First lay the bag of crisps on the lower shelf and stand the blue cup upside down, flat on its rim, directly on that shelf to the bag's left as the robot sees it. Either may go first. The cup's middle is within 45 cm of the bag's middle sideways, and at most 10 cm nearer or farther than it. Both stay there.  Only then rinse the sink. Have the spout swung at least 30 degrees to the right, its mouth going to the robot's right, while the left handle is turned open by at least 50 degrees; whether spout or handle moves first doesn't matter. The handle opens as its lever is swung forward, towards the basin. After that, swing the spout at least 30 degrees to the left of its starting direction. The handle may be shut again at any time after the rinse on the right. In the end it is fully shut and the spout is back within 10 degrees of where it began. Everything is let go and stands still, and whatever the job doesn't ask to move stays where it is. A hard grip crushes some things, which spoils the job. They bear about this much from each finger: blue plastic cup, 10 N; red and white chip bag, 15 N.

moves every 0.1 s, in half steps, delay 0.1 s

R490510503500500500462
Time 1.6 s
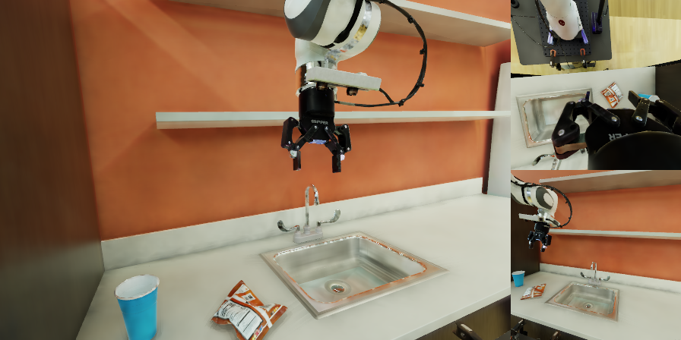C508 R530521372494597474405487471083e596436289

R480518503500500500462
R452546511504494501466
R424570516508490503476
R396598520516478505486
R382616522522470507495
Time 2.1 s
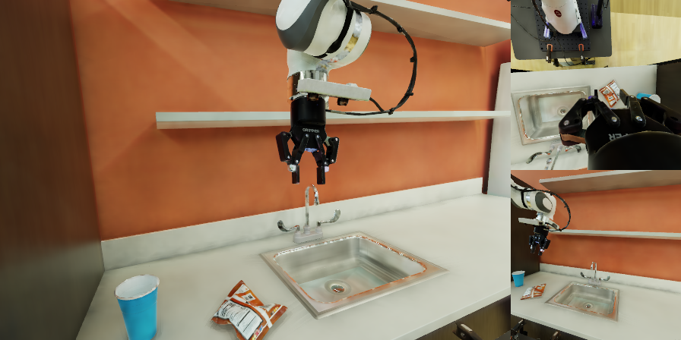C508 R522529375494598479407487467045e593436294

R376626522527460507500
R382632524531454508500
R393636527534452508500
R399640529534450508500
R411646526532452507500
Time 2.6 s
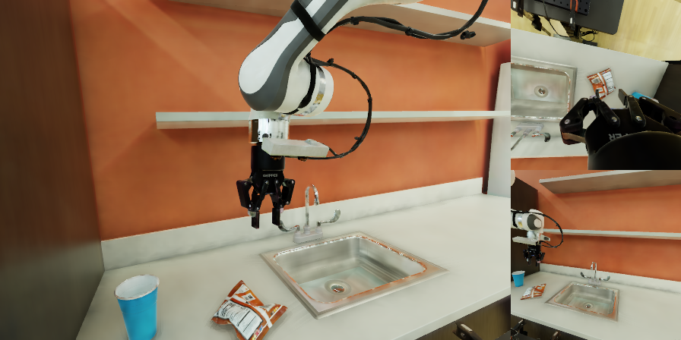C508 R499553379492600497419492442046e582436307

R420652523531452508500
R442646517525462506500
R459638512518470506500
R476616509510482503500
R485594506506492502500
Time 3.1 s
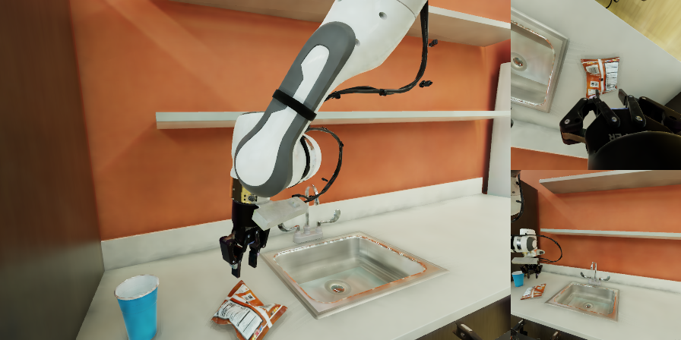C508 R489580381487599510435499424046e570441322

R492564507
R492542507
R491518508
R491504508
R492498511
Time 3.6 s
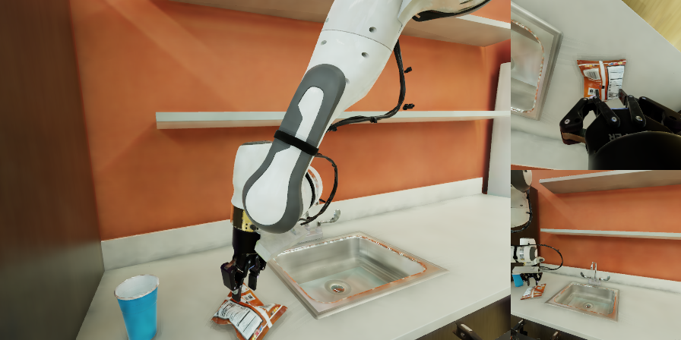C508 R489590381487599510436499423046e565445329

R493496510
R494496511
R493496510
R494498508
R496500505
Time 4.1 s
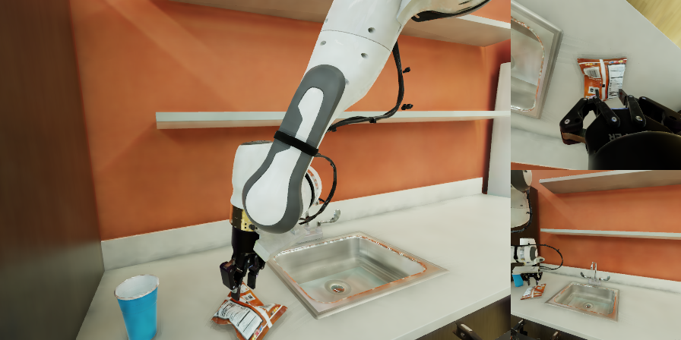C508 R488589382487599511436500423046e564445330

hold
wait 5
R500504500
R500510500
R500520500
R500528500
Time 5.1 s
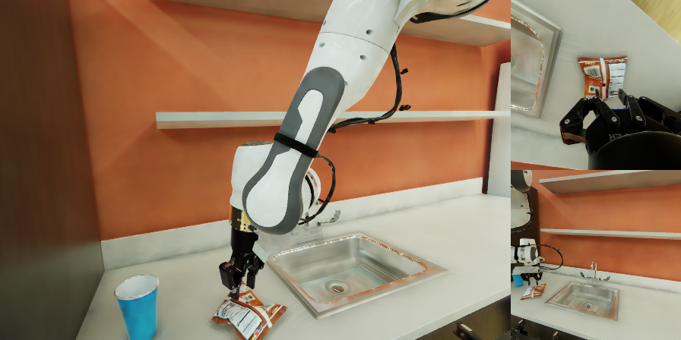C508 R488590382487598511436500423046e563446330

R500532500
R498534499
R497534500
R497534500
R497532500
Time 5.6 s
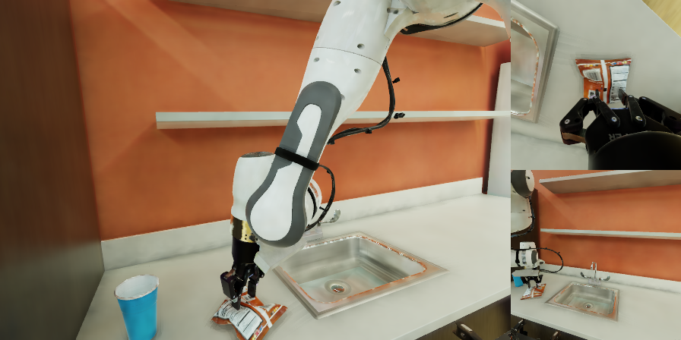C508 R488596382487598511436500423046e560449333

R497532500
R499526502
R499520502
R500516500
R500512500
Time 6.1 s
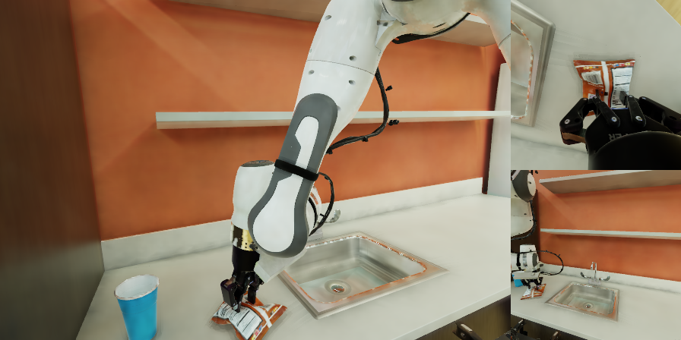C508 R488600382487598511436500423046e558451335

R500510500
R501508498
R501508498500500500470
R501506498500500500470
R501506498500500500474
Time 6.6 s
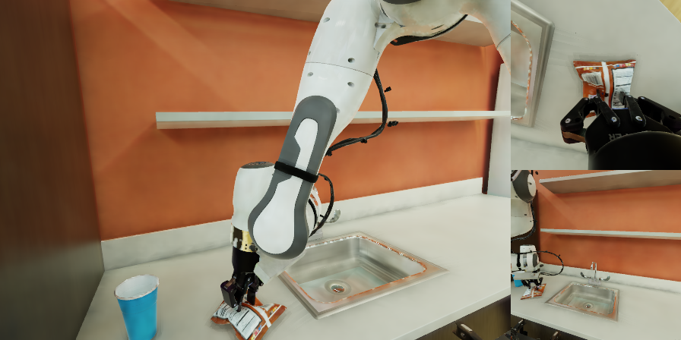C508 R488600382486598512436500423032e558451335

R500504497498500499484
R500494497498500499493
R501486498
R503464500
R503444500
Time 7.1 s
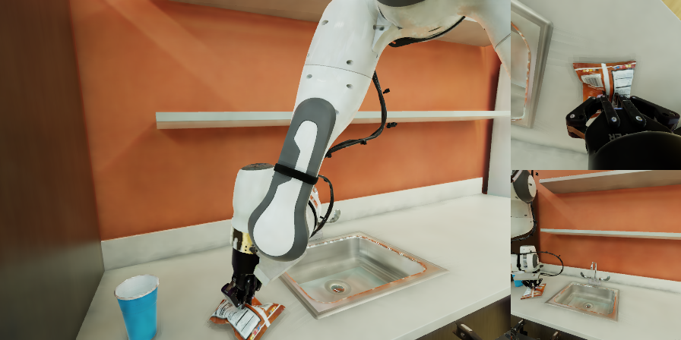C508 R487601382486598512436500423017e558451335

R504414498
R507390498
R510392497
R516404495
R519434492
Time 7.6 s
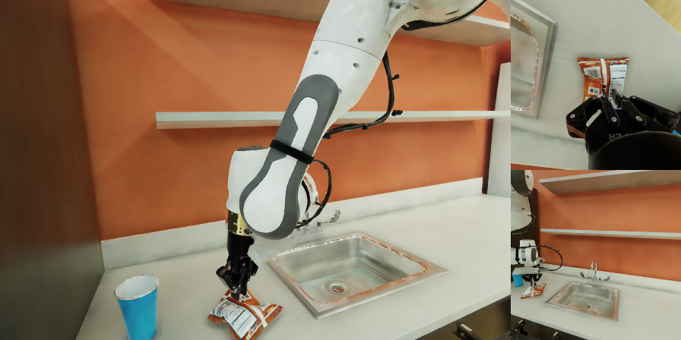C508 R485589384486598512435500424016e562447331

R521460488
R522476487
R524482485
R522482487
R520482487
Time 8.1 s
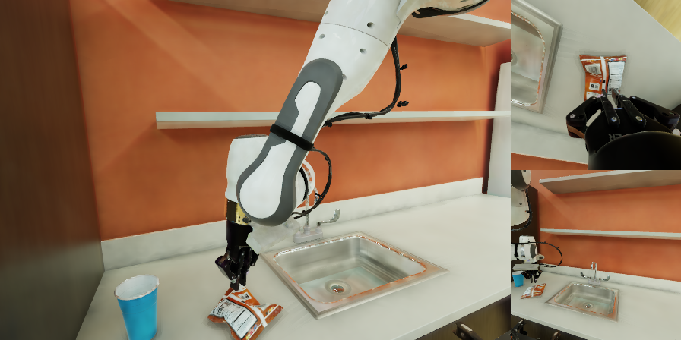C508 R485586383487598512435500424016e565445328

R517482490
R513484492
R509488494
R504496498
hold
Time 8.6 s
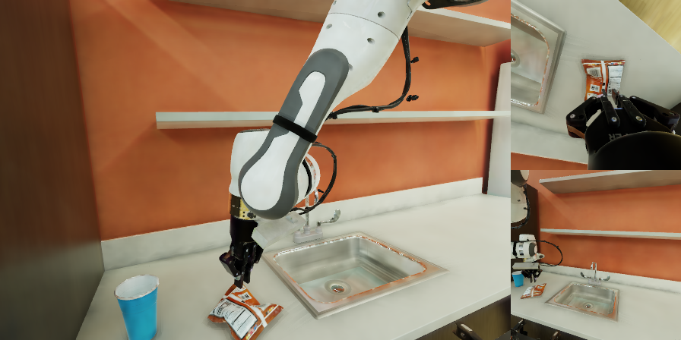C508 R488583382487599511436500423016e567443326

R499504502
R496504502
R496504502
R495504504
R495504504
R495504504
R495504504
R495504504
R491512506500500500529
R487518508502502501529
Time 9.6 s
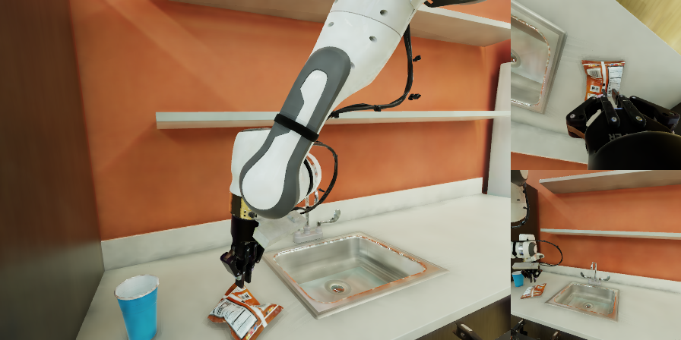C508 R488583382487599511436500423018e567443326

R480534510502504501526
R476548512502506501517
R478548513502506501508
R482542511503506500500
R484534511
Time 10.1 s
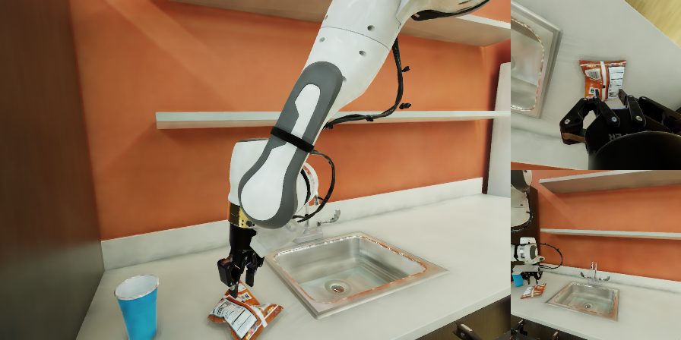C508 R487590382487599509434499425046e564446330

R486526509
R487526508
R490528507
R491530506
R491532506
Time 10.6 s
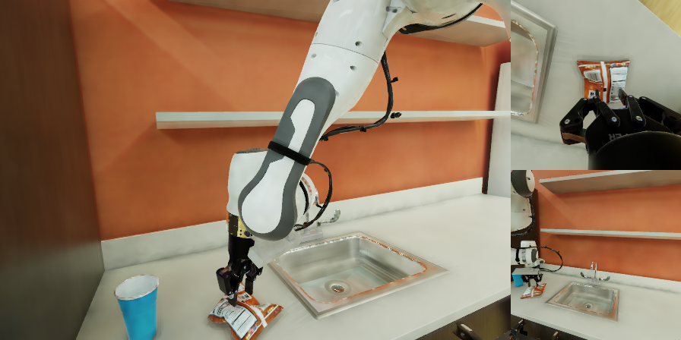C508 R486595383488599509434499425046e561449333

R491534506
R490534507
R490530507
R488524506
R489518504
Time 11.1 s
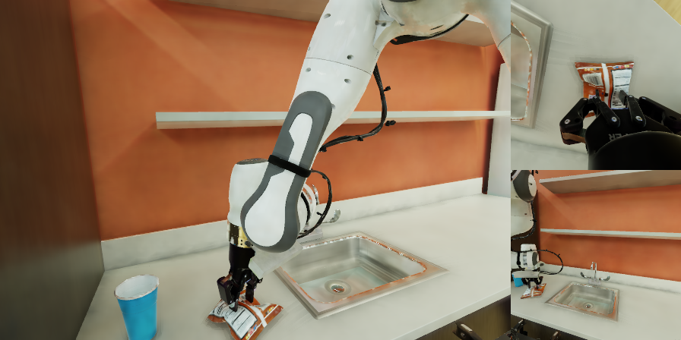C508 R486599383488599510434499425046e558451335

R492512504
R492508504
R492506504
R492506504
R492506504
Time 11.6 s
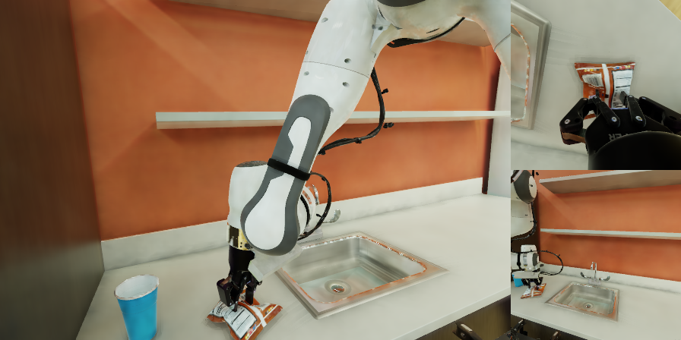C508 R486600383488599510434499425046e557452336

R493506502
R494506501
R497504500
hold
hold
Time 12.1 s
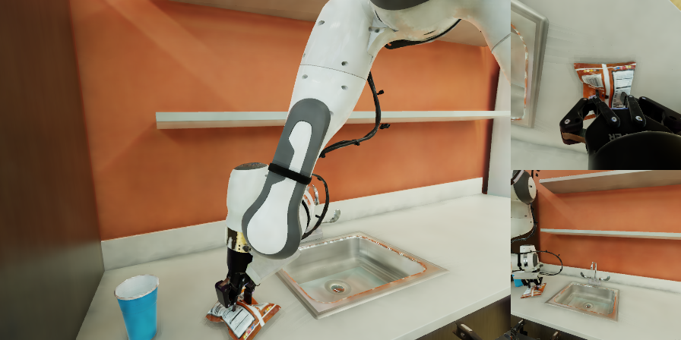C508 R485601383488599512433500426046e556452336

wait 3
R500500500
R500502500
R500502500500500500471
R500502500500500500470
R502502501500500500474
R501502498500498500484
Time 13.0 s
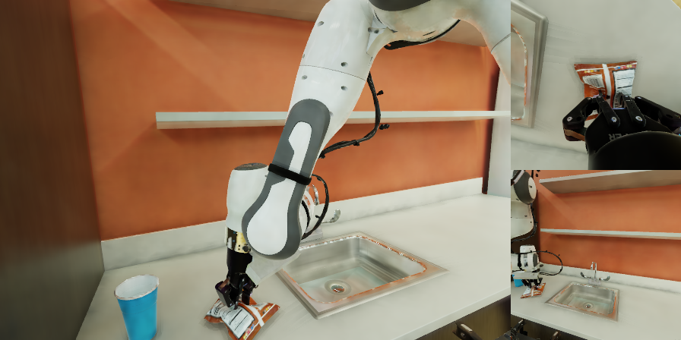C508 R485601383487599512433500426023e556452336

R501502498500500500493
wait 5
R503496500
R503490500
R503474500
R503458500
R503432500
R504410498
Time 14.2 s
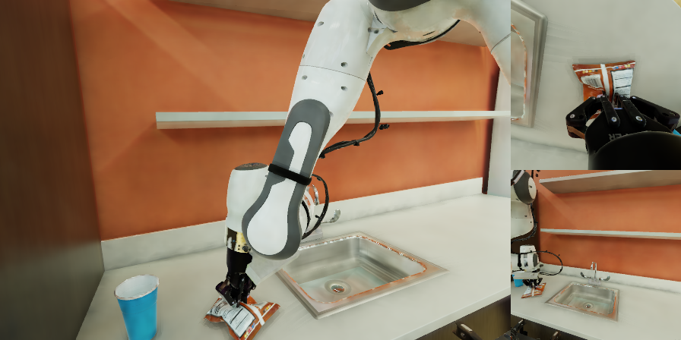C508 R484600384487598512433501425017e557451335

R506406495
R509410494
R514434491
R517456490
R520474487
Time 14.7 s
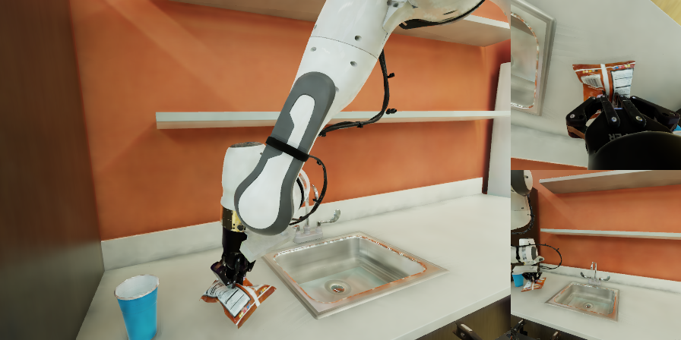C508 R483589385487598514432501426017e561447331

R518482489
R517482488
R513480490
R512480491
R509484494
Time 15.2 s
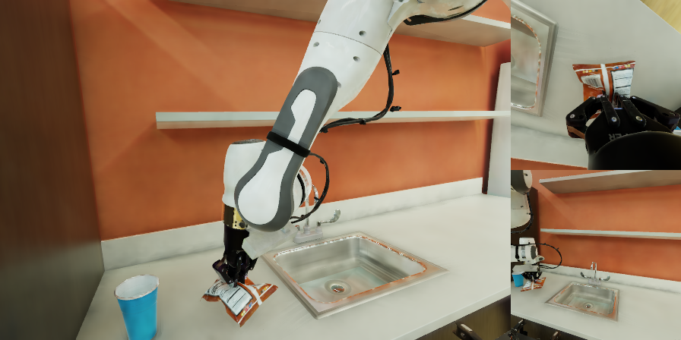C508 R484588384487598512433500426017e563446330

R508490496
R504496498
hold
R497504500
R496504502
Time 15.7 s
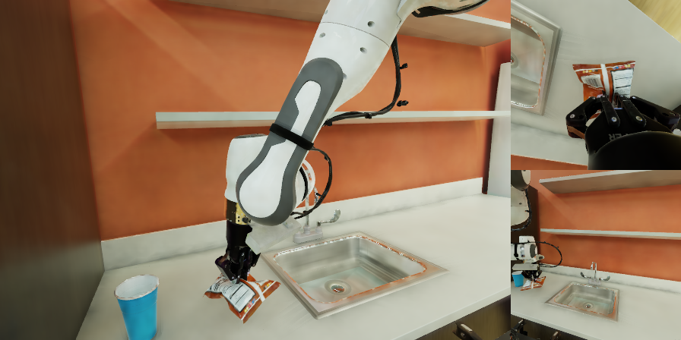C508 R486586383488599512433500426017e566444327

R496504502
R496504502
R496504502
R496504502
R496504502
R496504502
R504490505
R511476508
R534438515
R553398522502500501500
R577358527506502502500
R595332526508504503500
R608322523510508503500
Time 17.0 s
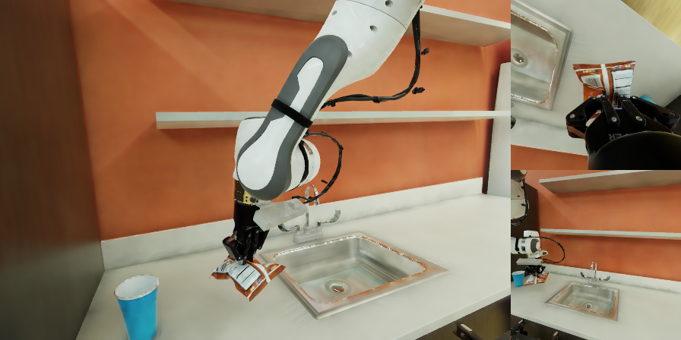C508 R492571389486598512432499427017e573440319

R613322522512510504500
R615326526514512505500
R616334532515514506500
R616340539515516506500
R615346543516518509500
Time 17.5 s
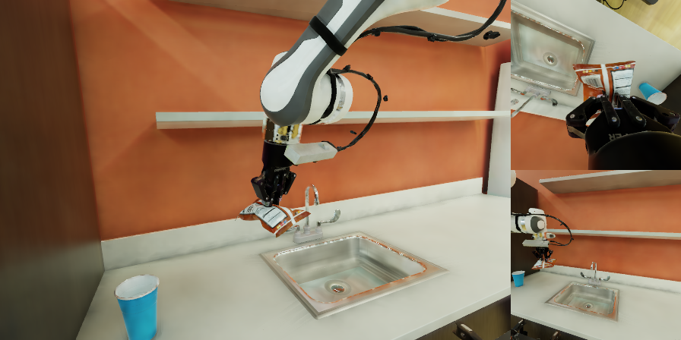C508 R508542396484597519427502432017e588436299

R613350552516518509500
R611352558516518509500
R608352566514518508500
R605354573514518508500
R606358582514518508500
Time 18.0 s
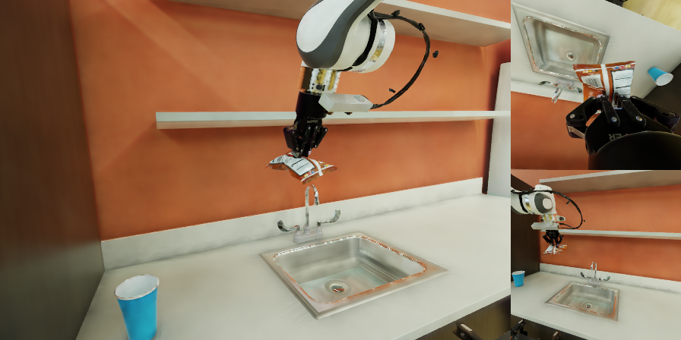C508 R530512408481593531418503442017e598437284

R608362590514518505500
R610366597514518505500
R611368602513518502500
R609372611513518502500
R606378619513518502500
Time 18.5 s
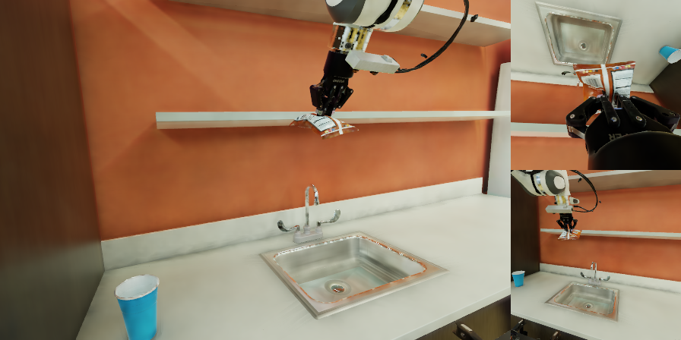C508 R549487424479588542412502452017e599438284

R603386634512518501500
R598392643512518501500
R590400657510518500500
R582406668507516500500
R566424683504514501500
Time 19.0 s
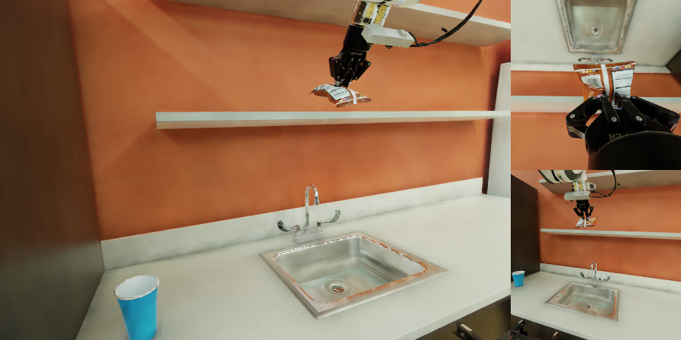C508 R567466446481583552407502463017e597436296

R552436695504510501500
R531462703503508500500
R516482706
R504500695
R498508683
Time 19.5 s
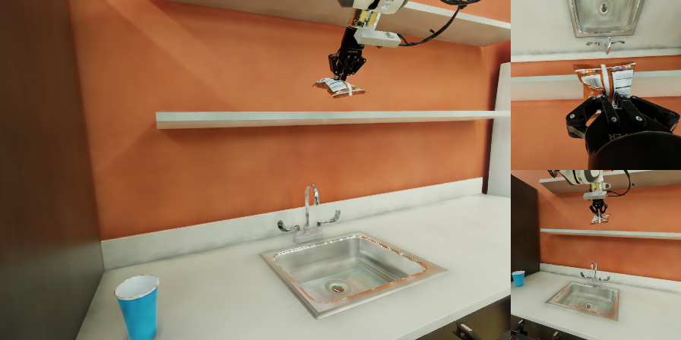C508 R572459476481582554406500467017e591439324

R498518660
R500522644
R502532614
R502540591
R503540560
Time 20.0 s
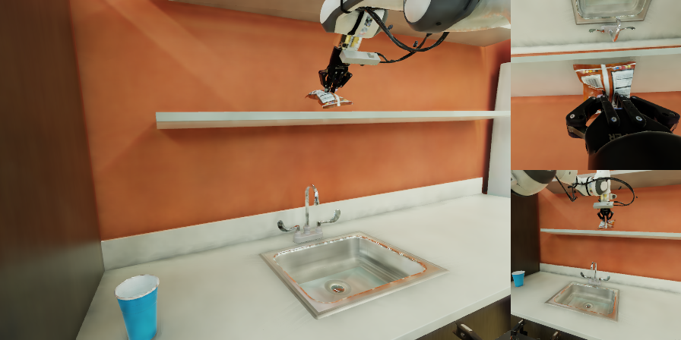C508 R571467498482582554405501468017e586450347

R503536537
R503526522
R502522517
R502522514
R503520512
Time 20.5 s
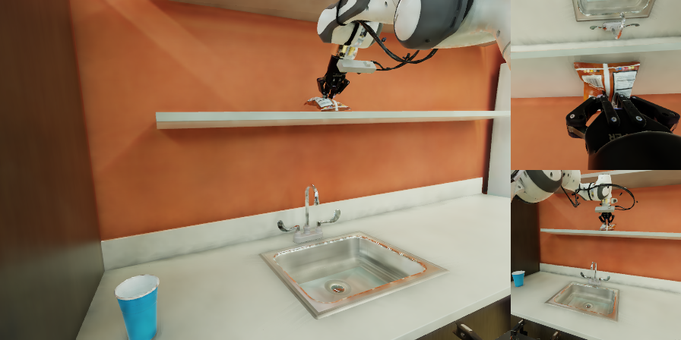C508 R571470501482582554405501468017e586453352

R503520512
R503520512
R503520512
R503520512
R503518510
R501516506
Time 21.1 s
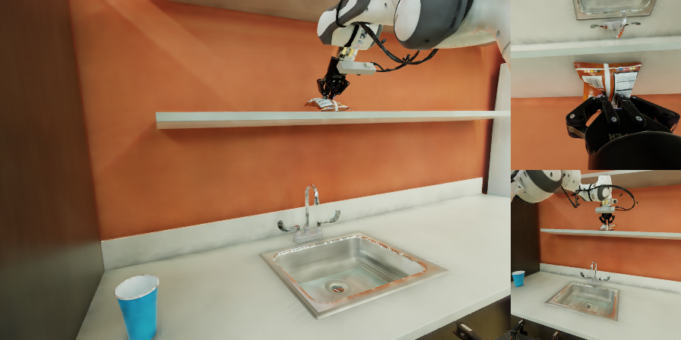C508 R572471503483582555405501468017e586453352

R500512503
R502510501
R503506500
R503504500
hold
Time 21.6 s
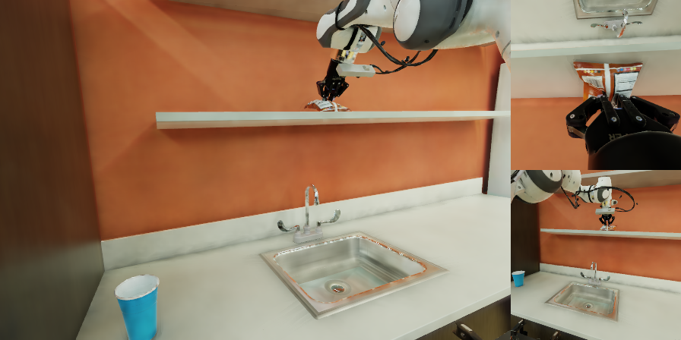C508 R571472503483582555405502468017e586453352

hold
hold
hold
hold
hold
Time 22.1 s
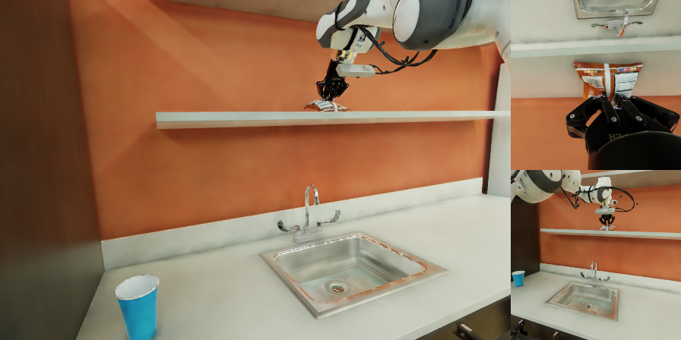C508 R571472503483582555405502468017e585453352

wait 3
R504500498500500500521
R504500498500500500521
R501500498500500500518
R496488499502500501509
R491480498
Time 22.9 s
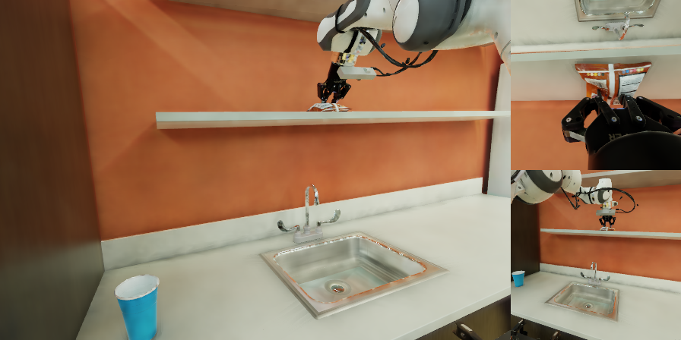C508 R573475503484583554405502468038e585453352

R491478498
R494478498
R494482498
R496488499
R496496499
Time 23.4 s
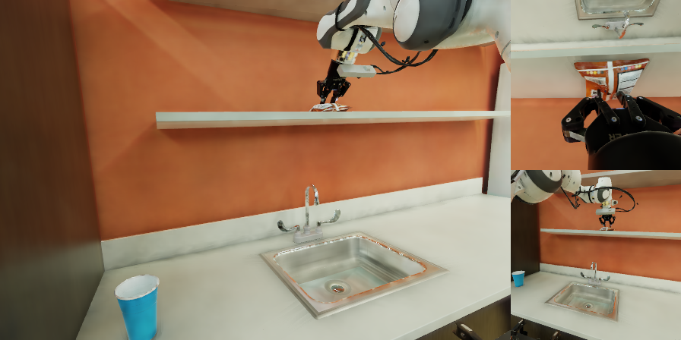C508 R572472503483582555406503467038e585453352

hold
R497504500
R500504500
R501492498
R504480495
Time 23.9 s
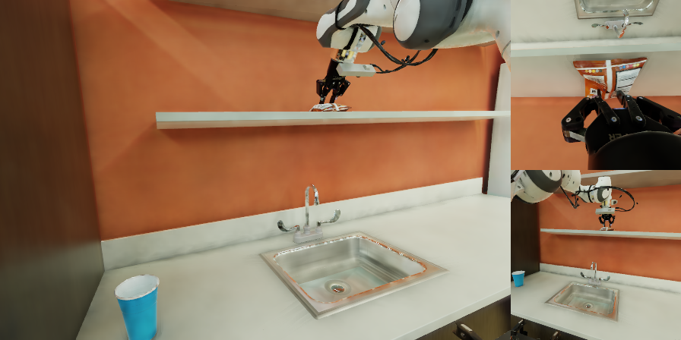C508 R571472503483582555406503467038e585453351

R503456480
R503434465
R498430429
R492434397
R479456357495500496540
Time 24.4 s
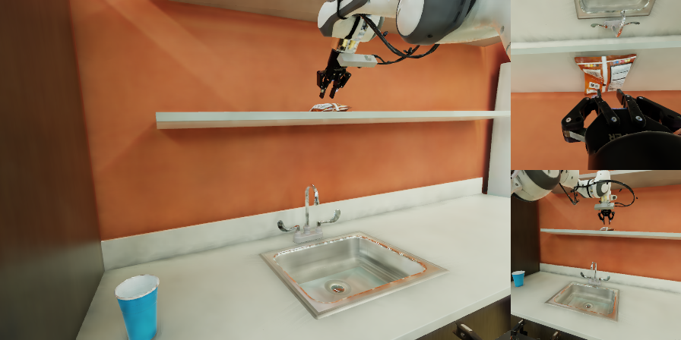C508 R571461498483581556405503468038e586449345

R467480326492496494540
R457510303488492489540
R451532291486488485533
R445560292482482477524
R440578296480478470515
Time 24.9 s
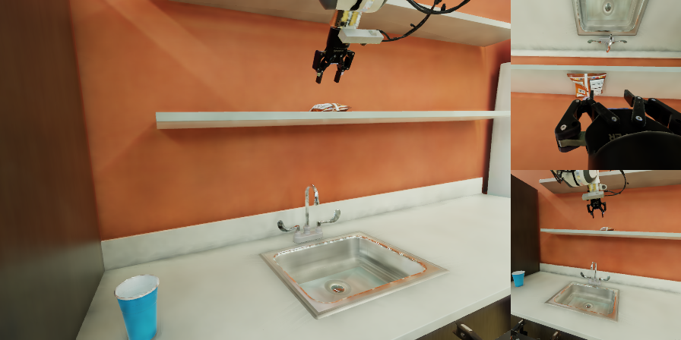C508 R562458468488585551408510462077e588439323

R437594306479472462506
R437602316479468454500
R438606329479460444500
R439608337481456438500
R437608346483450435500
